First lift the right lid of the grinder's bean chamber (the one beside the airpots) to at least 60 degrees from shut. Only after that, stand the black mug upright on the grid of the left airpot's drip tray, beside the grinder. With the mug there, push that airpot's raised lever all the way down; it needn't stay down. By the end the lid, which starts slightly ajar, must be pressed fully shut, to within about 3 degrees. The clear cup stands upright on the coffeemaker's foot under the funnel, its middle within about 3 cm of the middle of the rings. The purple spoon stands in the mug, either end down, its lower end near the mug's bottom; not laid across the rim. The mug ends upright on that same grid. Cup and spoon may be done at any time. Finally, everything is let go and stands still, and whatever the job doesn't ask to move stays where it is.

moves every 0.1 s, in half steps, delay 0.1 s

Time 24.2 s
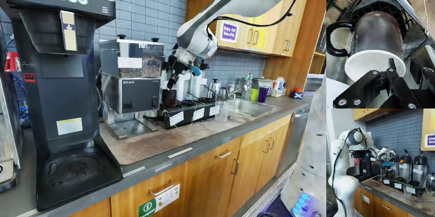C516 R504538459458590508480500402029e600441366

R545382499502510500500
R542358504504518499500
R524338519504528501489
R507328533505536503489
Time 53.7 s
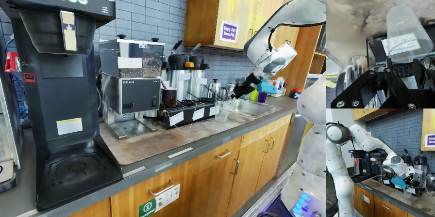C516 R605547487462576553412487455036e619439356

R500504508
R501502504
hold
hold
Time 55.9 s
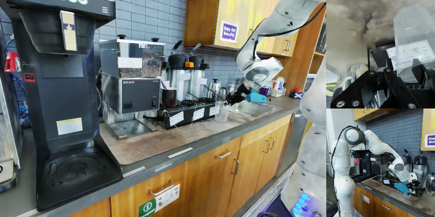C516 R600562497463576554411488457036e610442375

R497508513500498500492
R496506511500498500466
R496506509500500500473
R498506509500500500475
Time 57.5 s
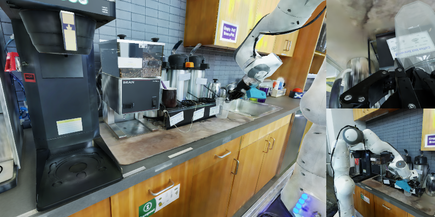C516 R600556498463576553411488456010e611442373

R504484481
R503484487
R501488494
R500494498
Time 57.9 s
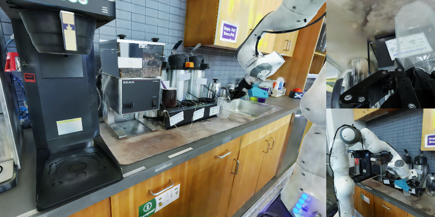C516 R601554496463576553411488456010e613441370

hold
R499504504
R499506504
R499506504
R499506504
R499506504
R501506504
R501506506
R501504506
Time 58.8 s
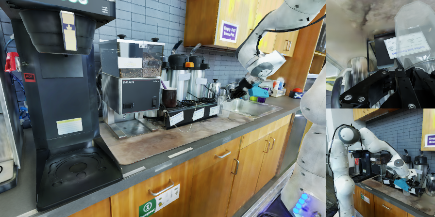C516 R601554495463576554411488456010e614440368

R501502506
R499498506
R499496506
R499496506
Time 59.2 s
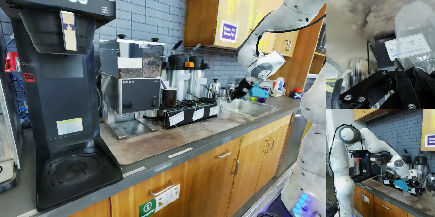C516 R601554495464576553411488456010e613441369

R499498504
hold
hold
hold
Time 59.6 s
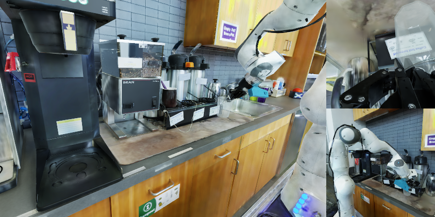C516 R601554496464576554411488456010e613441369

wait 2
R491484487500494500490
R483468475500488500490
R444460446500476502490
R407454417501468504490
R370462384499460506490
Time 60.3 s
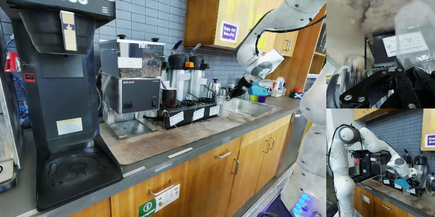C516 R598552495462577552413490451010e614440367

R350470363499456506490
R341478353499456506490
R341482351499456504490
R345480350497456505490
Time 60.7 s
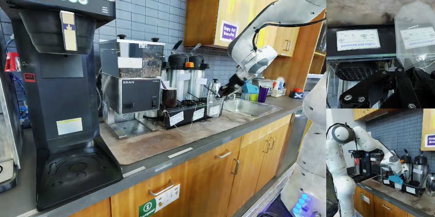C516 R575549480452576543425490435010e617439357

R349478353498454502490
R354474354498456502490
R356474356498456502490
R356476356496458503490
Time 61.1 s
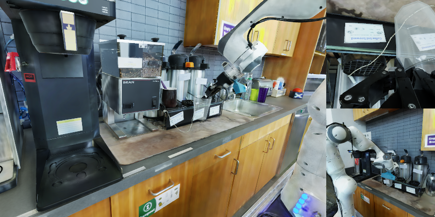C516 R551546463444576532441490420010e619439350

R358480358496460503490
R359484361496464501490
R360490365496468501490
R359490368496470501490
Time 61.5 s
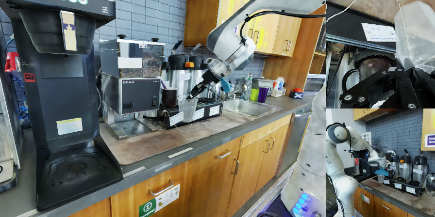C516 R527544444438576519458489410010e619439346

R356490376498474502490
R354484385498478502490
R349484390498480502490
R347480392498482500490
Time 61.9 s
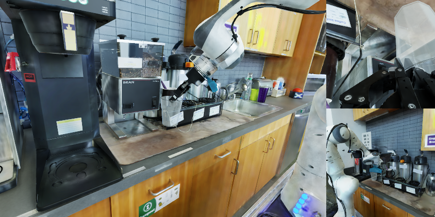C516 R505541424436576510473489404010e617439346

R348476394498484500490
R348478396498486500490
R348480398498486500490
R345496401500488498490
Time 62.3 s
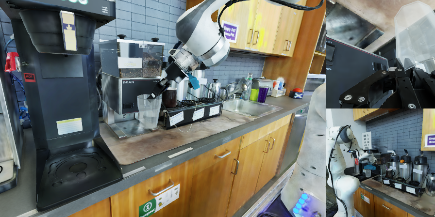C516 R483537406435576503482488402010e609439348

R341510404500490498490
R336534409500492498490
R335552411498492498490
R336572419498494498490
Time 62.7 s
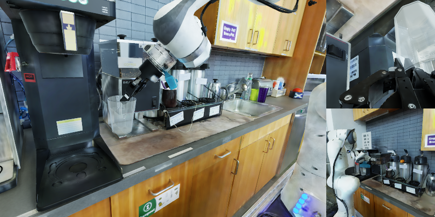C516 R461537389435576499488489401010e597441353

R338584427498494498490
R357590441
R376590454498496500490
R414582481
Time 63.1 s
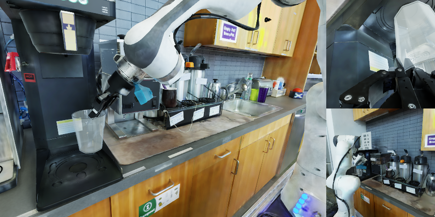C516 R440547375435576496492488401010e578447359

R447572499
R472556512
R484542511
R491524508
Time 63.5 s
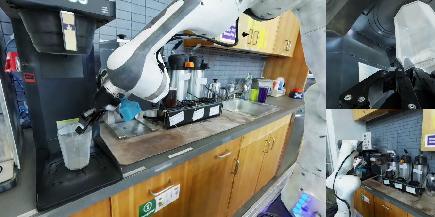C516 R432558373435576496491487401010e567454362

R495512507
R498504509
R500500510504496499490
R500500512504496499490
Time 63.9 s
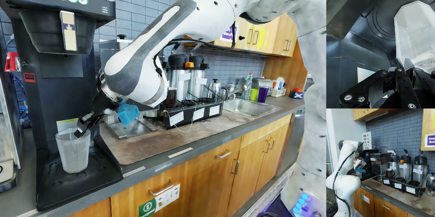C516 R431560372435576496491486401010e565456363

R502502510
R504504507
R503504504
hold
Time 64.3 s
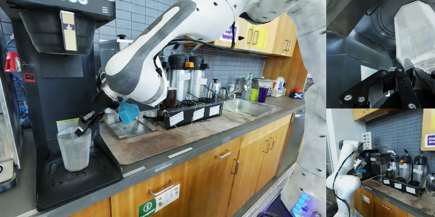C516 R430560374435576496492488401010e565456364

R501502496
R501500496
R501500496
R501500496
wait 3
R502500498500500500519
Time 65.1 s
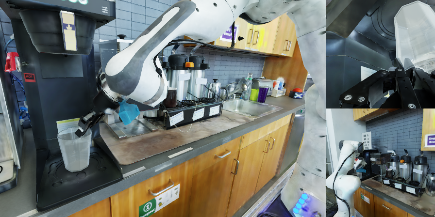C516 R431560374435576496492488401010e565456364

R502498500500500500519
R502498500500500500519
R502500500500500500509
R515484501
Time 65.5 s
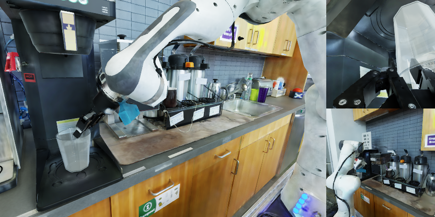C516 R431560374435576496493488401029e565456364

R529468502
R548446504
R567430507
R589414508
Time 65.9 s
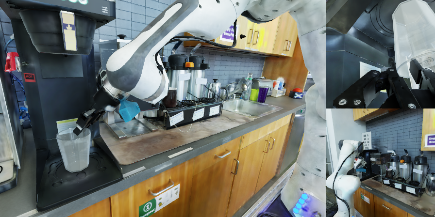C516 R431557374435575495493488401029e568454363

R604404507
R603412505
R597422503
R576452501
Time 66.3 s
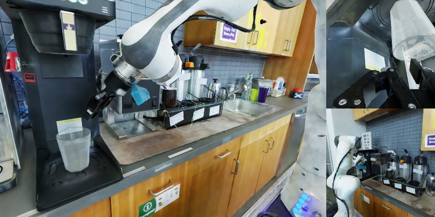C516 R440544375434575495493488401029e579447360

R555478501
R537496503
R525504503
R519504504
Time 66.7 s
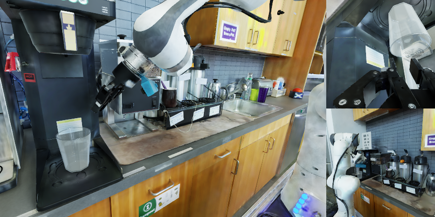C516 R446539374435576495493488401029e587443356

R517500505
R513498503
R511494502
R506494499
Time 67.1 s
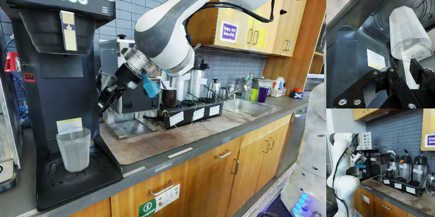C516 R448540375435576495493488401029e588443356

R502496500
hold
hold
hold
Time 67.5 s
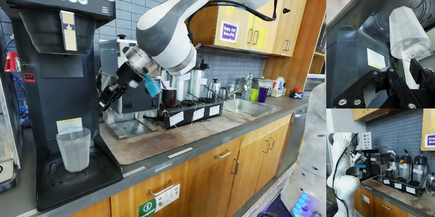C516 R449539375435576496493488401029e589443355

hold
hold
hold
hold
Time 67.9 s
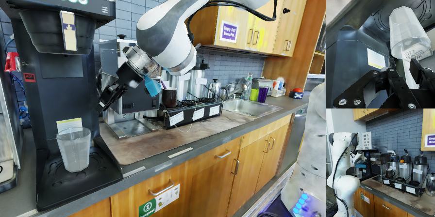C516 R449539375435576496493488401029e589443355

hold
hold
hold
hold
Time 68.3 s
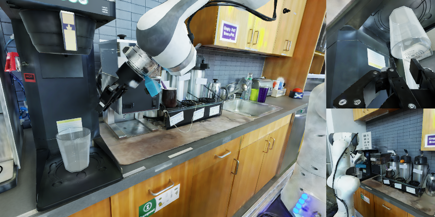C516 R449539375435576496493488401029e589443355

hold
hold
hold
hold
